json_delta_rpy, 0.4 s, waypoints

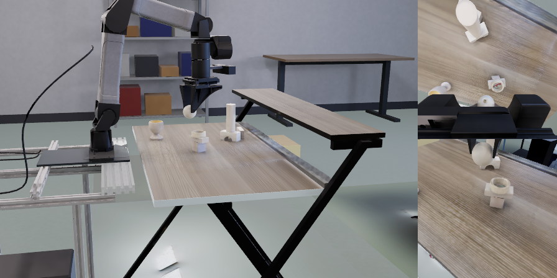R 264 26 129, 1 0 -100, 36 -93 1, 38. Camera 21 -1400 382, 20 95 -24, 98 -21 0

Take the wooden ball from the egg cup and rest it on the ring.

{"arm": {"position": {"x": 18.2, "y": -26.1, "z": -7.6}, "rotation": {"roll": 0.0, "pitch": 0.4, "yaw": 1.5}, "grip": 0.45}}
